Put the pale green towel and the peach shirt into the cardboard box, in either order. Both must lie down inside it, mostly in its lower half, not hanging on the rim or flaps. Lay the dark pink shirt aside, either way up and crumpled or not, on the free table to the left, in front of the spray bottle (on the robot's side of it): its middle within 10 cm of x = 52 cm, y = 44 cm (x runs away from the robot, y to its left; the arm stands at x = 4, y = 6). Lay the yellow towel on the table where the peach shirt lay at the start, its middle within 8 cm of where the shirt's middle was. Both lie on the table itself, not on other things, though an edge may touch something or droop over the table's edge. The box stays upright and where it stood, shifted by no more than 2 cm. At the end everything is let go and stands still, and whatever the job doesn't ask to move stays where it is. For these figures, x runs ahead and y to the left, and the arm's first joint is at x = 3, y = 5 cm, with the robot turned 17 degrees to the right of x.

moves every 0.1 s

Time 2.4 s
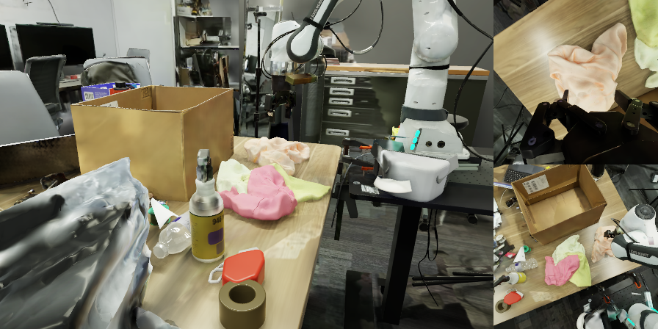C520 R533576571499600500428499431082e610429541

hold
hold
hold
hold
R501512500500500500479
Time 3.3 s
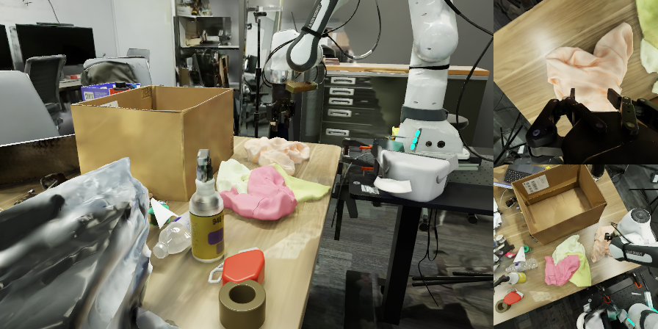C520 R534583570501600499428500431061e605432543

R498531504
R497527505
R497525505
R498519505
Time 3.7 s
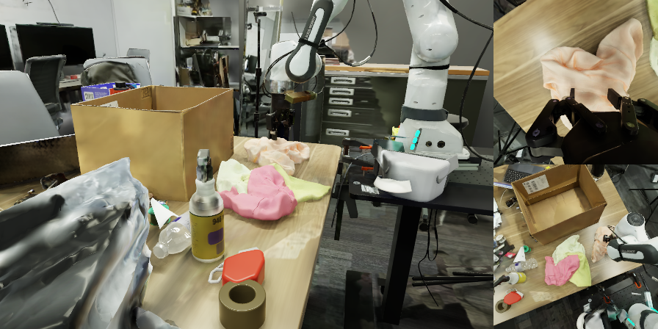C520 R534593570502600499428500431062e598437545

R498517505
R498514506
R498513506
R498512506
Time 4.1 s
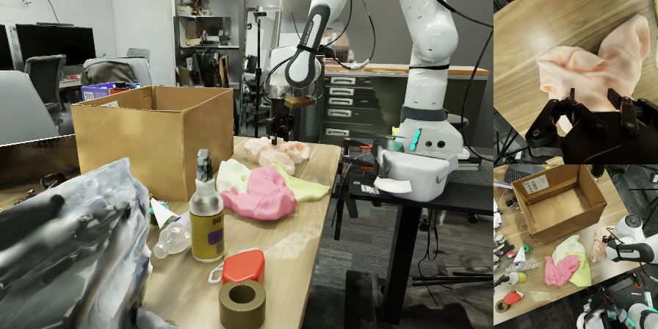C520 R533597570502600498428500431062e595439547

R499511506
R499511506
R499511506
R499508506
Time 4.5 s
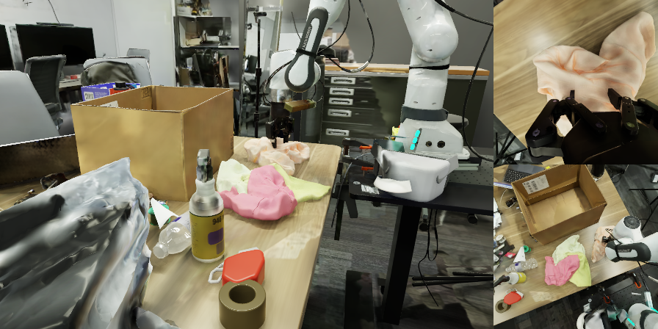C520 R533599569502600498428500431062e593441547

R499506506501501502460
R499503506501501502460
R500501506501501502460
R500500506501500502460
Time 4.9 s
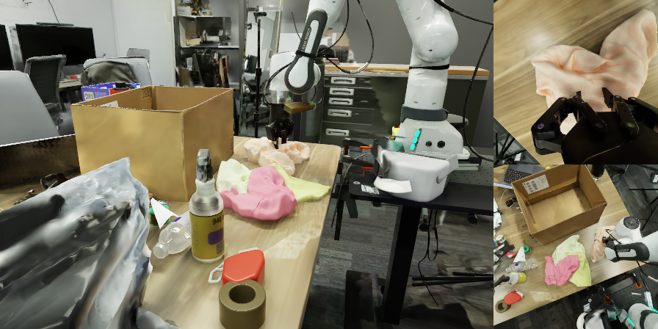C520 R533601570501600498427500431041e592442548

R500500506501500502460
R501500505501500501469
R502501504501500501472
R502501502501500500472
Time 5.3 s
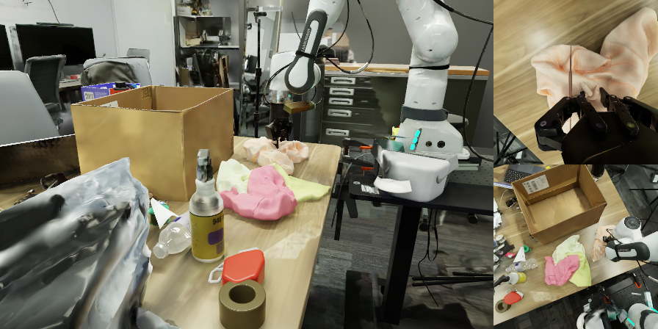C520 R533601571500600499427499432029e592442548

R503501501500499500472
R503501500
R503501499
R503500499
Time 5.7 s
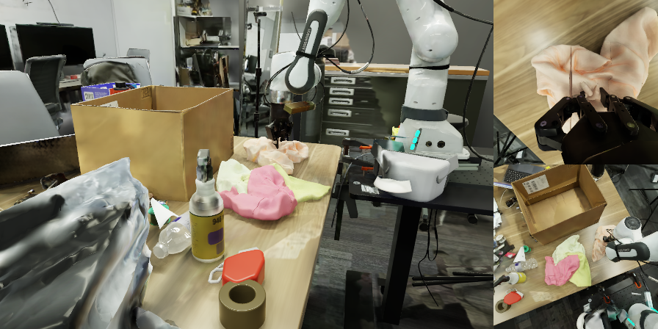C520 R533601571500600499427499432029e592442548

R502500499
R502500499
R502500499
hold
hold
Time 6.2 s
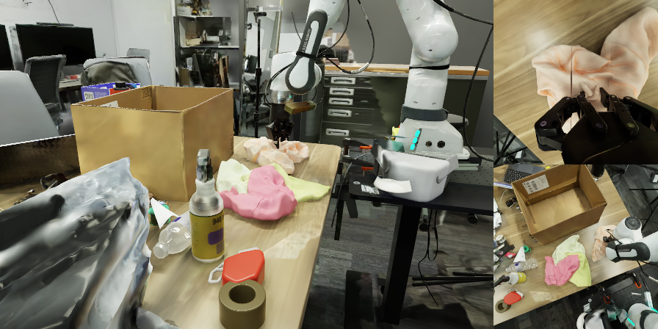C520 R533601571500600499427499431029e592442548

hold
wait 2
R500485499
R500471499
R500448499
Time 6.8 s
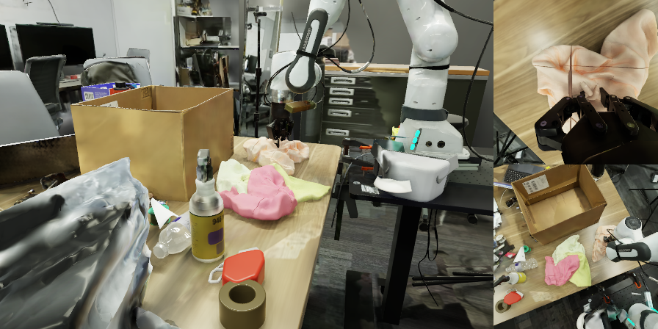C520 R533599571500600499427500431028e594440547

R499429498
R497414494500503501490
R497408490500506502490
R499430489500506502490
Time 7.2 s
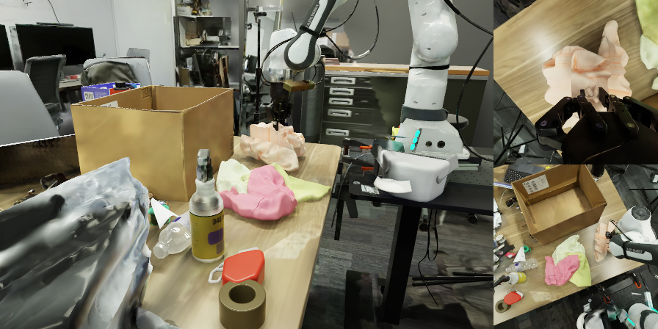C520 R532579571500600499427500432028e607431542

R499433483499510503490
R497434477497513504490
R493427472496516505490
R490419468496518505490
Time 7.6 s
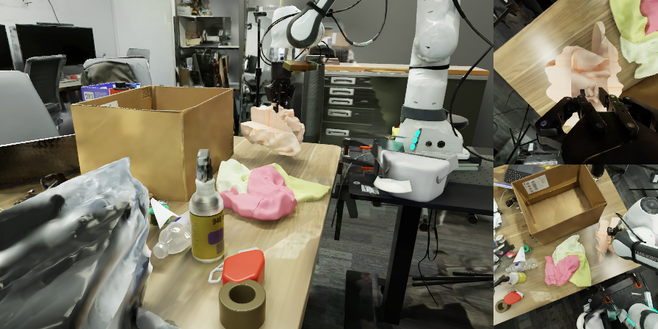C520 R531562568497600498420497440028e620425536

R490415466496518506490
R492436472497514505490
R492436472496514505490
R490435472496515505490
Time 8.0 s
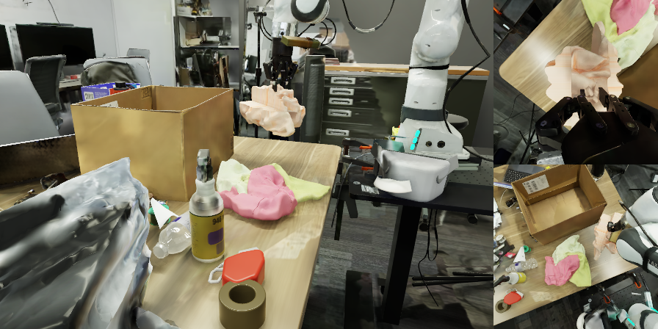C520 R529543562493600498413493451028e633422530

R487428470495517505490
R478421469495519506490
R472418470495519507490
R462421474495520507490
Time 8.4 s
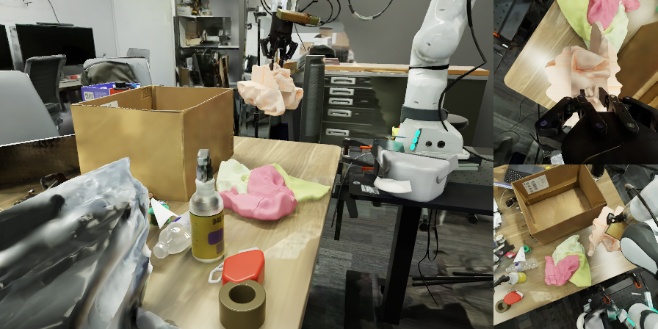C520 R525524556487599498407487466028e642421525

R454426477495520507490
R444434482495519506490
R436441486495519506490
R429447490495518505490
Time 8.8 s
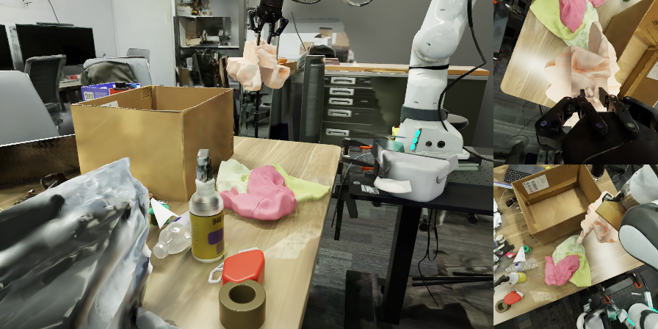C520 R514507553480598499404480481027e642421524

R424452494496518505490
R422454497497518504490
R422453499498518504490
R421452499498518504490
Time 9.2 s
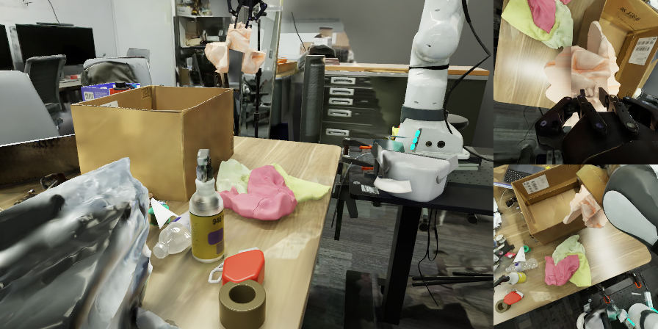C520 R493493553474596502404474499027e628422529

R421450498498517504490
R440463497498513503490
R440463496498513503490
R438461496498514504490
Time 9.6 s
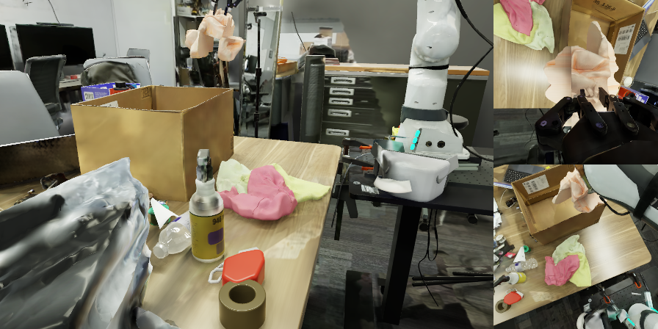C520 R477483555471595506405470512027e615426533

R438458494499514504490
R439459493499513504490
R454470492499509503490
R468480492499506502490
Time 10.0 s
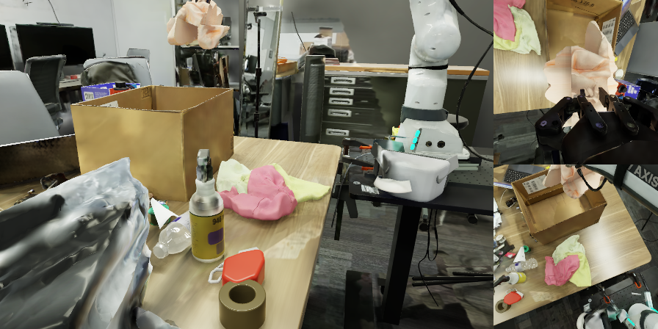C520 R464475555468594509408467521027e604431535

R480487493499504501490
R487489493499503501490
R491489491
R493489490
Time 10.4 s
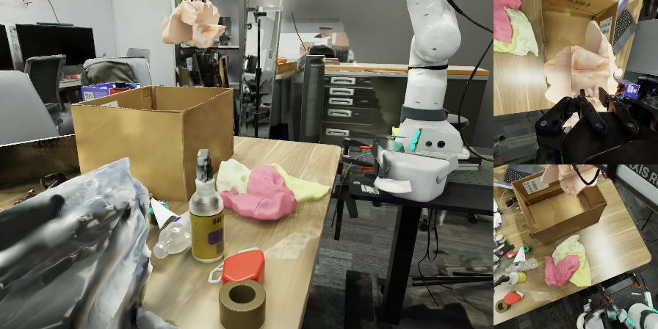C520 R462475555468594509408467523027e600433535

R494490491
R495492495
R497495499
R498498502
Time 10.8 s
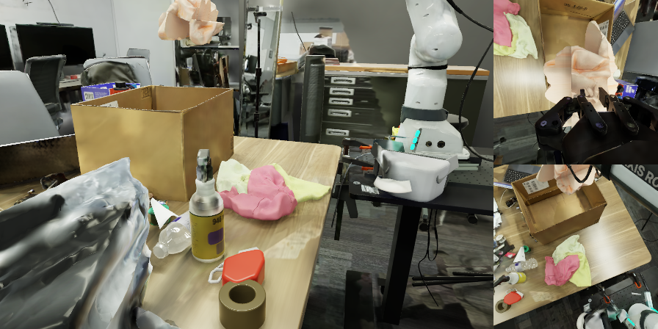C520 R460472552468594509409466524027e599434535

R500500503
R500501502
hold
hold
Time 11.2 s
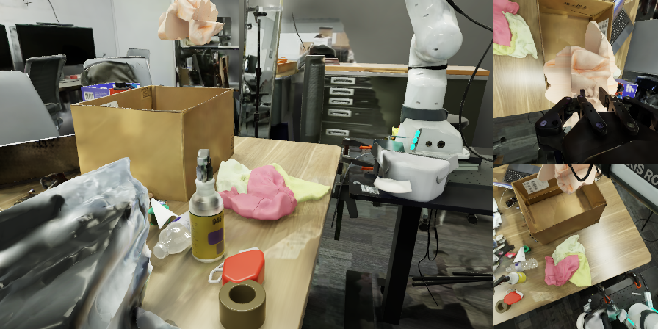C520 R460472553468594509409466525027e598435535

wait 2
R497506500e498501501
R487523503498499499490e488508503
R472551507497499498490e473520507
R456583511496500498490e457534510
R442614513495499498490e443551512
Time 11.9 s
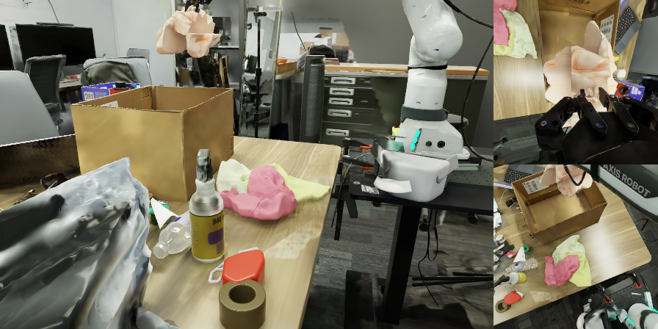C520 R454486555471595508408470525027e592439536

R452591509496499499490e453543509
R452605508495499498490e449554508
R455617507496499498490e449564506
R457637507496499498490e447576505
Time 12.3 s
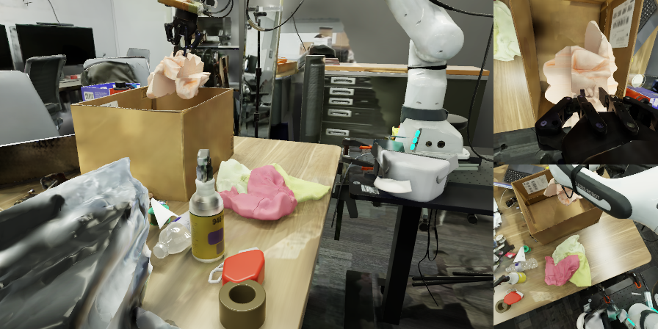C520 R443521558476597507407475527027e578454539

R466605505497499499490e461561503
R472612504498499499490e463567502
R479610503498498500490e469568501
R485610503499498500490e474568499
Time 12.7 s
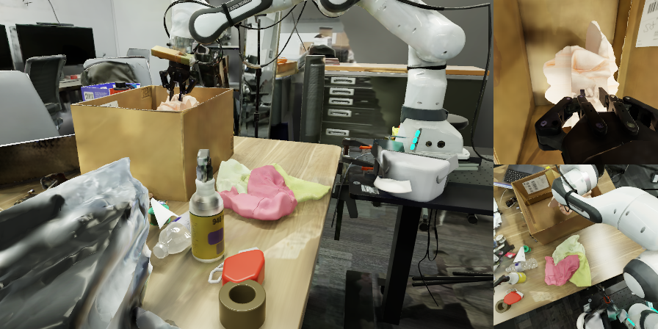C520 R437558559481598506406480526027e567472539

R490601503499498500490e479563499
R492573503e486550499
R491538502e492532500
R491510502498500503490
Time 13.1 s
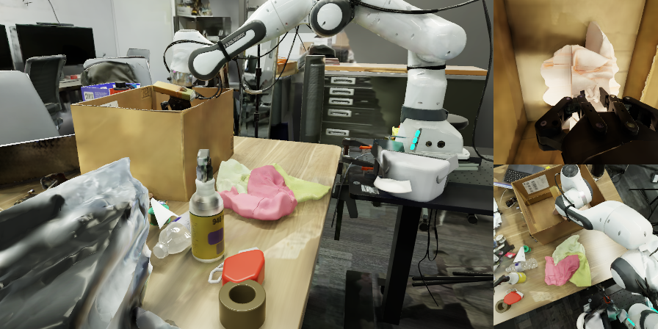C520 R436581560482598508405480524028e563486538

R494500500497500502490
R497502500497500501490
R498504501497500501490
R499504501497500501490
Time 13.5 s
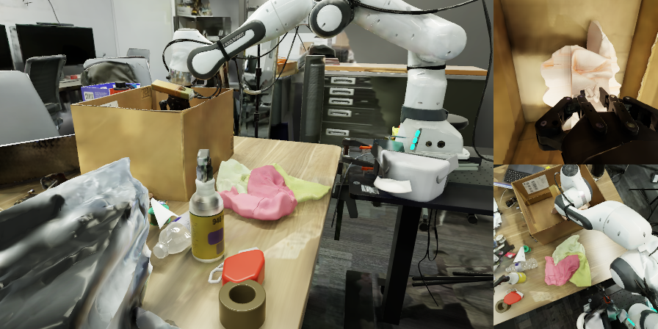C520 R435580560481598508405480524028e563486538

R500504501
R500503500
R500503499
R499502499
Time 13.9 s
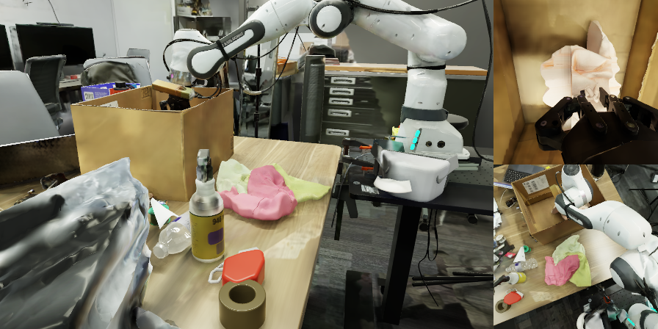C520 R435581560481598506405480525028e563487538

R499502499
R500502499
R500502499
R501502499
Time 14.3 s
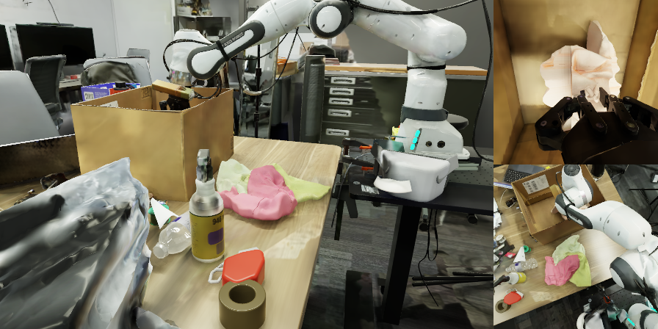C520 R435581560480598506405479525028e563487538

R501502499
R501501499
R501501499
R501501498
R501501498
R501500498499500499540
R501500499499500499540
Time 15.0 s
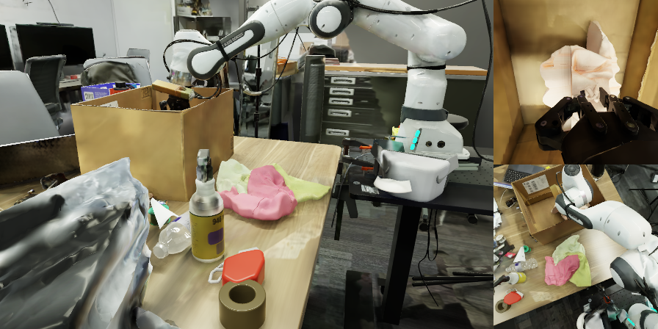C520 R435581560480598506405479525028e563487538

R502498499500500499540
R501494501501500499540
R502475504501500500539
R502458504501500500530
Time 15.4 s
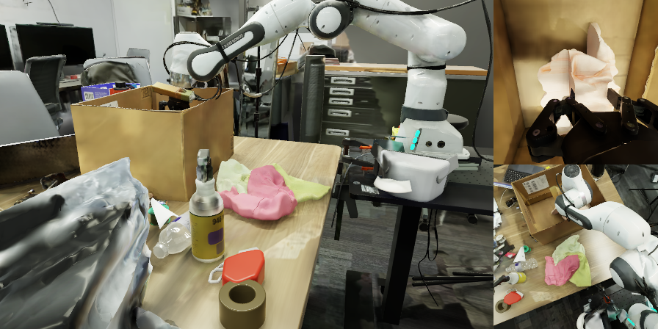C520 R435582559480598504405480525065e563487538

R506442502501494500522
R511432499500488499513
R517430495500482497505
R522431493500477496500
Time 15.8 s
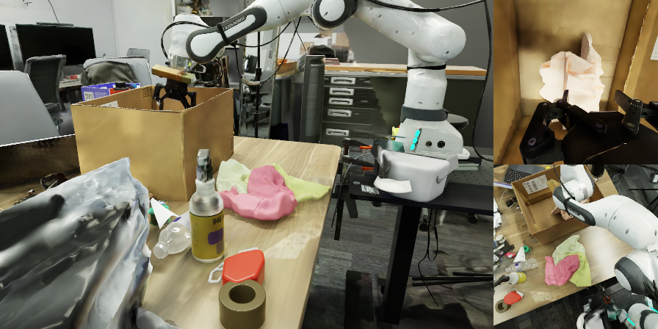C520 R434567557478598501403478513082e565479539

R525435492501475496500
R526437491501473496500
R528442490502473496500
R529445489502473495500
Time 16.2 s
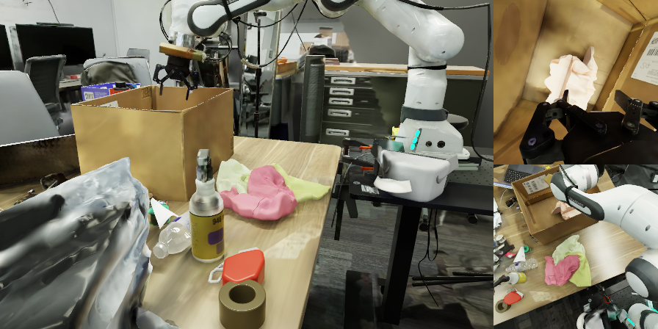C520 R438550553480598495403480487082e569469540

R532451486502473496500
R534456484503472496500
R537462482503472496500
R540467480503472496500
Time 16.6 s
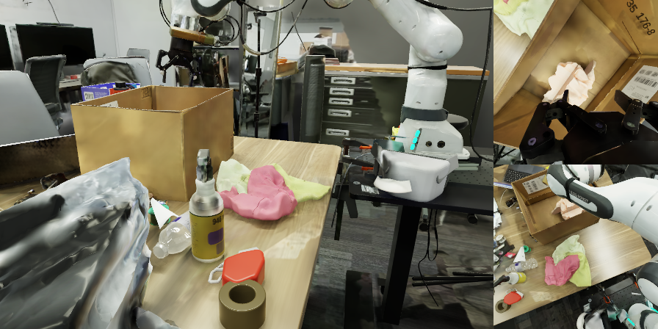C520 R443539546484598490410481460082e573461540

R544473477504473496500
R547478476504473497500
R550484474505474497500
R552488474505474497500
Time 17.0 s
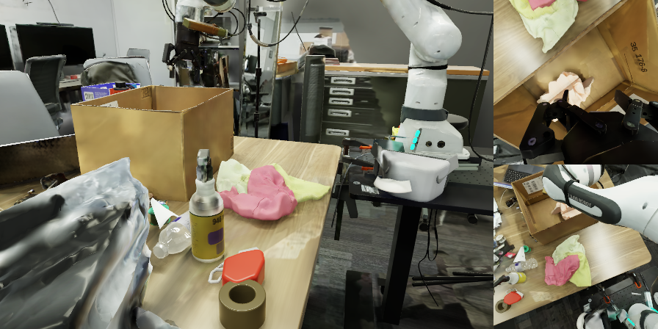C520 R450535536488598487423482439082e578454539

R543490484505481498500
R542492485505481498500
R542493484505480499500
R536494489505484500500
